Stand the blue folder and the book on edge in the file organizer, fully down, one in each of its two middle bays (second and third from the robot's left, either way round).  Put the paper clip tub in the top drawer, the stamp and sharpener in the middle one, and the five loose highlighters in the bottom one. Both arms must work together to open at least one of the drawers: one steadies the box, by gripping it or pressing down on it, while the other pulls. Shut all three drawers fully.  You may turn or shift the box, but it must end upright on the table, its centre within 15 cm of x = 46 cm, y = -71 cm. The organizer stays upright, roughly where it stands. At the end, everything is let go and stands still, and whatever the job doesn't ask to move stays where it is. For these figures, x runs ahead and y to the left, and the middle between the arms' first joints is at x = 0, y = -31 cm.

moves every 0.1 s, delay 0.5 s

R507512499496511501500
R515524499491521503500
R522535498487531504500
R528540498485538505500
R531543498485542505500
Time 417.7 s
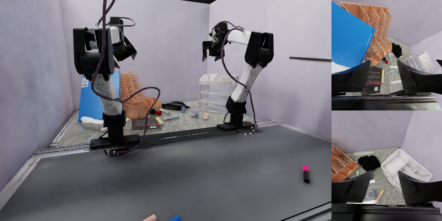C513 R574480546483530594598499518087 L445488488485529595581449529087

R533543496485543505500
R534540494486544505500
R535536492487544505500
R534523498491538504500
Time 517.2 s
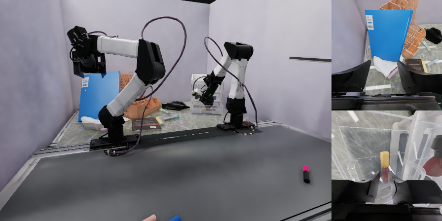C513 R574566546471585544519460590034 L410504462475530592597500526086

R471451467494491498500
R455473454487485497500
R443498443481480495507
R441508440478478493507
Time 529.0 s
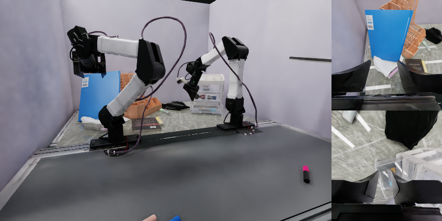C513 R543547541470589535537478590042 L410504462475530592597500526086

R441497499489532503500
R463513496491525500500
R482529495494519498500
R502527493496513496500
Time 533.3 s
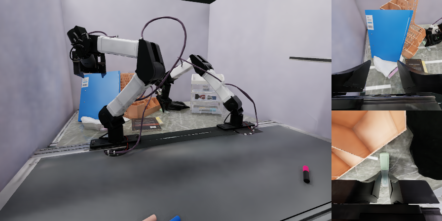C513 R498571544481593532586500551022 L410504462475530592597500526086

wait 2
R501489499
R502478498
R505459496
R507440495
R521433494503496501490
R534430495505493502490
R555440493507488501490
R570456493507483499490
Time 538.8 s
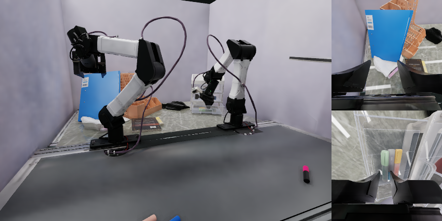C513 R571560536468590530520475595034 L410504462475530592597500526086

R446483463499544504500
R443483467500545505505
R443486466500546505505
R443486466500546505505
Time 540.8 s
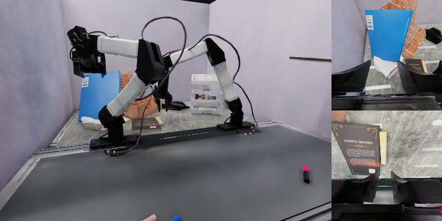C513 R496553476491596528596501529039 L410504462475530592597500526086

R500495504503500501500
R500495502
R500495500
R500495499
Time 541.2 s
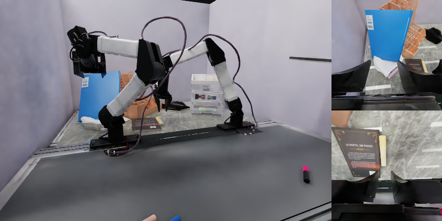C513 R496553478491594533596500526039 L410504462475530592597500526086

R500495499
R500496499
R500497499
hold
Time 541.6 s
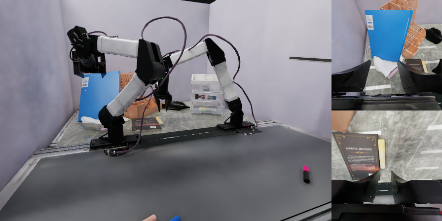C513 R496553480492593536597499526039 L410504462475530592597500526086

hold
hold
hold
hold
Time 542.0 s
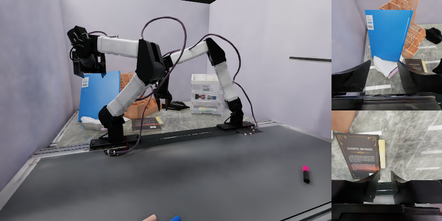C513 R496552480491593537597500526039 L410504462475530592597500526086

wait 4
R500513498
R499525497
R498534496
R495536496
R492532497
R492531497
R493525497
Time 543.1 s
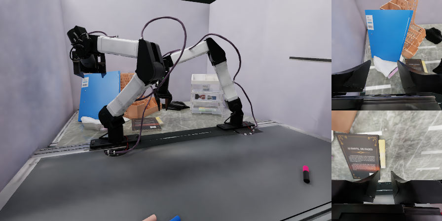C513 R496553480491593536597500526039 L410504462475530592597500526086

R495521497
R496516497
R498515497
R499515496
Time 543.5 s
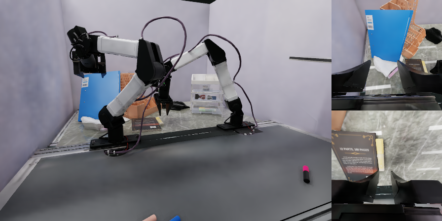C513 R497559479490593537597500526039 L410504462475530592597500526086

R500515496
R500514496
R501509498
R500503499
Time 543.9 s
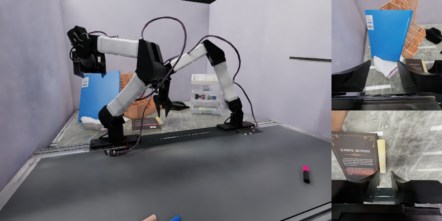C513 R496561480488592537597502526039 L410504462475530592597500526086

hold
hold
hold
R499501501
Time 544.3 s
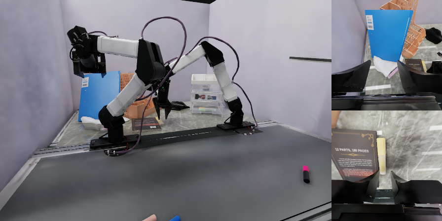C513 R495565479490593536596500527039 L410504462475530592597500526086

R499502501500502501500
R499506501
R499509501
R500511501
R500512501
R499513501
R499513501
R499509501
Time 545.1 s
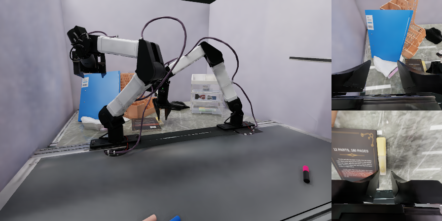C513 R495566479490593536596500526039 L410504462475530592597500526086

R499506501
R499503501
R499502501
hold
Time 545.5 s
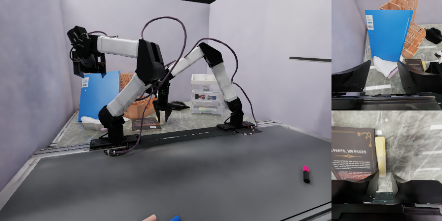C513 R495569479490593536597500526039 L410504462475530592597500526086

R501502501
R501502501
hold
hold
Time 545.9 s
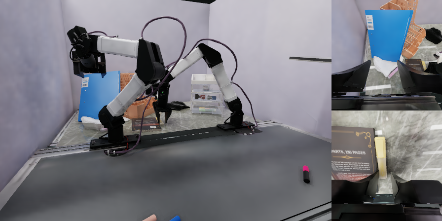C513 R495571479490593536597500526039 L410504462475530592597500526086

R500500501500500500461
R500500501500500500461
R500500501500500500473
R501500500500500500478
R501500500500500500478
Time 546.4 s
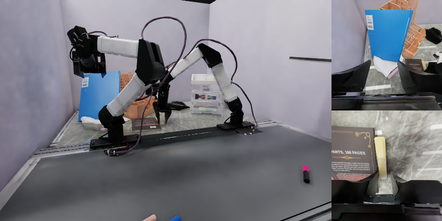C513 R495571479490593536597500525039 L410504462475530592597500526086

R501500500500499500478
hold
hold
hold
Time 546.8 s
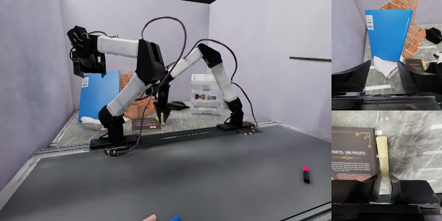C513 R495571479490593536597501525023 L410504462475530592597500526086

hold
R506499501
R512498502
R513491502
R514483502
R513474502
R513464502
R513448503
R512434505501497501490
R523435517503491501490
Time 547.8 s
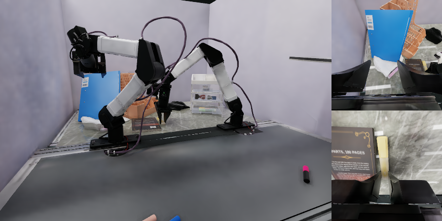C513 R496571479488592536597503525023 L410504462475530592597500526086

R536444529505484499490
R555460541507478496490
R567474546509473492490
R568482547510470491490
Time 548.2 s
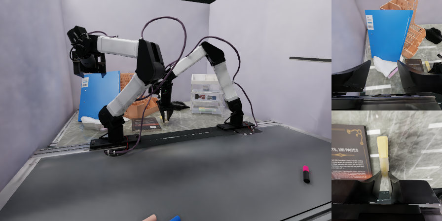C513 R501567478493593535597498525023 L410504462475530592597500526086

R560481548511467493490
R555480549511465495490
R553480550511464496490
R553481551511463495490
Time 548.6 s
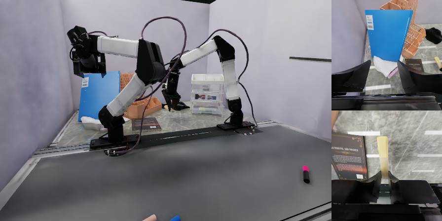C513 R512554487490592537594496534023 L410504462475530592597500526086

R553481551512462495490
R552482551512461494490
R551482550513461494490
R550482551513460493490
